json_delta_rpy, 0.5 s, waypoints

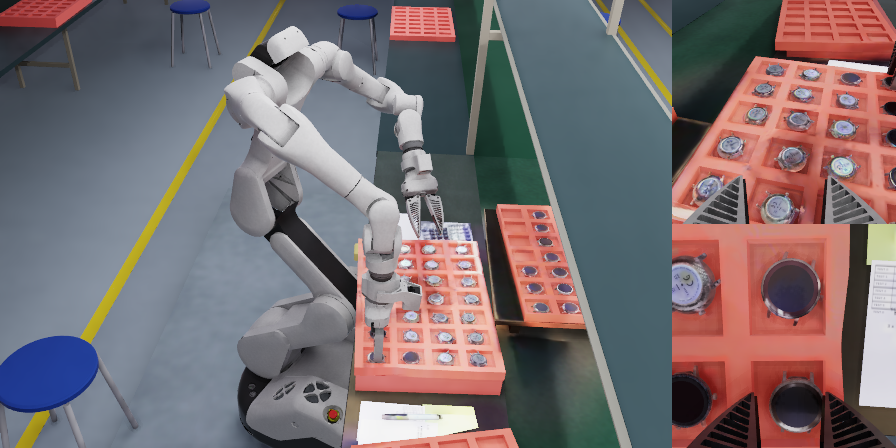R 358 -386 103, 0 0 -100, 46 -89 0, 44. L 321 0 215, 52 -61 -60, -76 -64 0, 55. Base. Head 0 55. Camera 868 -1489 1309, -41 72 -56, 87 49 0

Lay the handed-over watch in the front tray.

{"right": {"position": {"x": -3.6, "y": -2.7, "z": 60.1}, "rotation": {"roll": 0.4, "pitch": 0.2, "yaw": -0.1}}, "left": {"position": {"x": 0.0, "y": 0.0, "z": 0.1}, "rotation": {"roll": 0.1, "pitch": 0.0, "yaw": 0.0}, "grip": 0.47}, "base": {"forward": 0.0, "left": -0.2, "turn_left": 0.0}}
